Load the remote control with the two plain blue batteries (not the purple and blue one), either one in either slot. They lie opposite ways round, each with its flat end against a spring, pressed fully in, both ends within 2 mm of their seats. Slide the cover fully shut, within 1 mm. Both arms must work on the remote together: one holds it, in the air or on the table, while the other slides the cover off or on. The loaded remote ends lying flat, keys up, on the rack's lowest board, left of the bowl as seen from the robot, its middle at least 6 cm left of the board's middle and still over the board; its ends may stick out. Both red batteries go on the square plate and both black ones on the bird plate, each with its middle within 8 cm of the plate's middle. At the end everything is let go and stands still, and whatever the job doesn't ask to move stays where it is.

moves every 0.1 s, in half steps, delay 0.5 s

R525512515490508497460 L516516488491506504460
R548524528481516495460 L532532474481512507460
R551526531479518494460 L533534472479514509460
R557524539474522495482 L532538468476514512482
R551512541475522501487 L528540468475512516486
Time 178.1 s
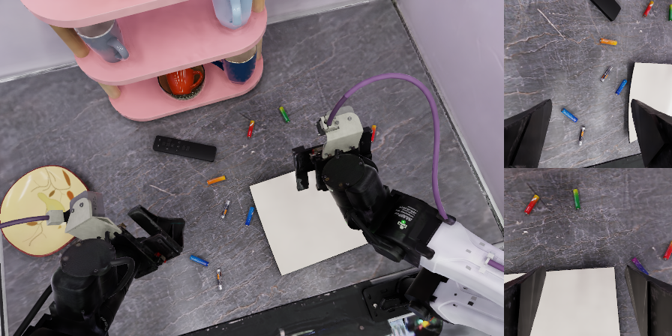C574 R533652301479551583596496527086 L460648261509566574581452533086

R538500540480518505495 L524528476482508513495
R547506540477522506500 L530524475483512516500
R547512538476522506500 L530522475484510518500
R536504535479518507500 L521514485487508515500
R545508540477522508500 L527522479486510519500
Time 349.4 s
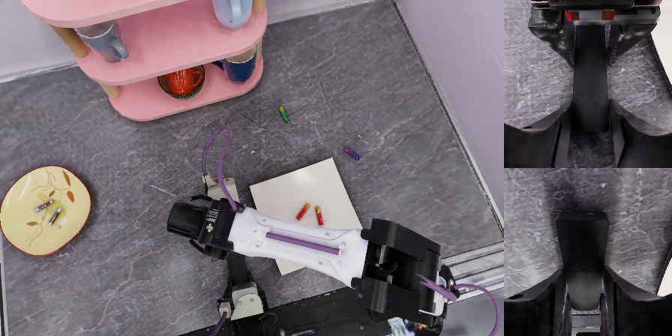C574 R490686254499600508598500520038 L495682240480536591598498522038

R499502496 L503500503501500498518
hold
L501498504
hold
R501502502
R501502502 L505482483
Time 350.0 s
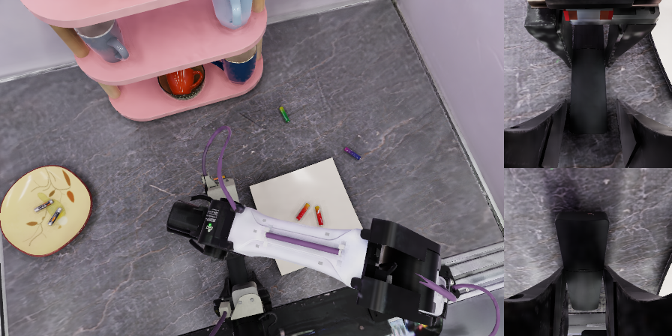C574 R490686253498600506598501520038 L495682240481537591598498522054

R501502502 L511464462
R501502502 L513448446501500498500
R503502503 L519432441
R501502502 L501420461509496496500
R503502503 L485410481512492493500
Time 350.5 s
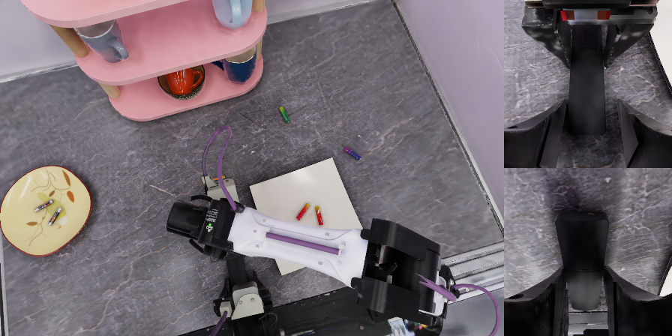C574 R490686253498600506598501520038 L495682239480538590598498522055

R503502503 L476414497506484485500
R501502502 L479412509499482475500
L494424515502488478500
L502438521510494486500
L510452524516502494500
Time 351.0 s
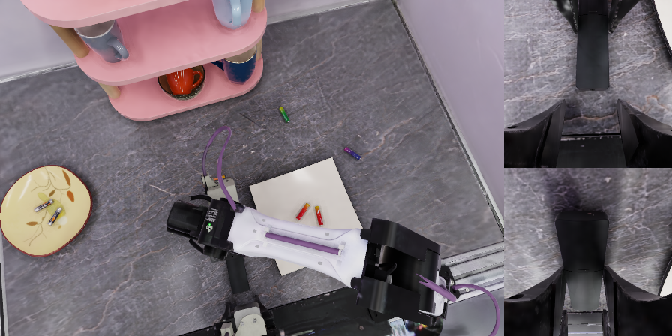C574 R490686253498600506598501520038 L494679226477549584597501526055

L517454528522504496500
L520454531524506494500
L520452531524506494500
L520454531524506494500
L514460531524506496500
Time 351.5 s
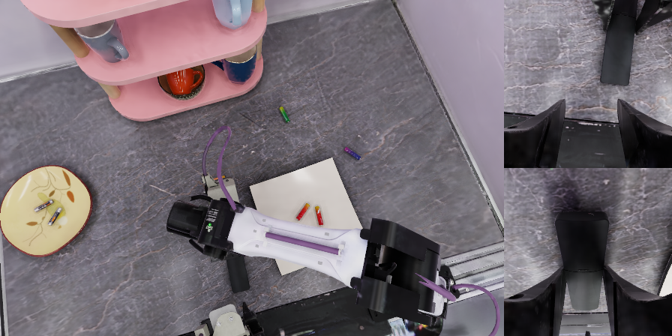C574 R490686254498600507598500520038 L490674224473558577593496535055

L508466529523508498500
L505472526521506500500
L507478521516506501500
L504486516512504501500
L505490512508504500500
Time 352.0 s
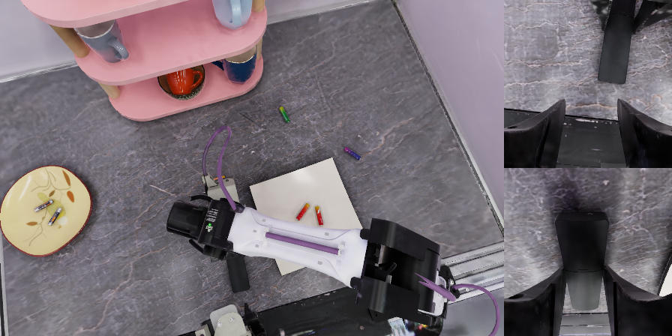C574 R490686254499600507598500520038 L492672225474558578593494536055

L504496507
L503498503
hold
L502502499
L503504497
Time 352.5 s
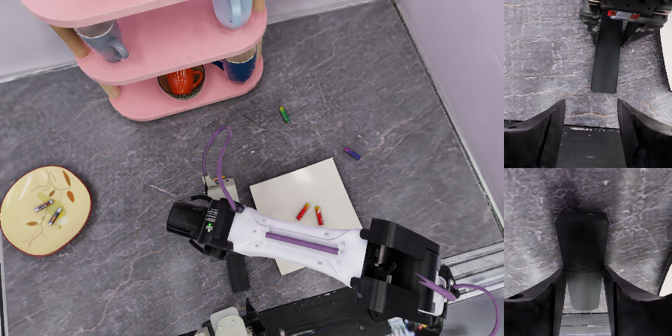C574 R490686254499600507598500520038 L492669227476552582594491533055

L503504497
L503502497
L501504496
L501502498
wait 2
L499504498
L499504498
L499504498
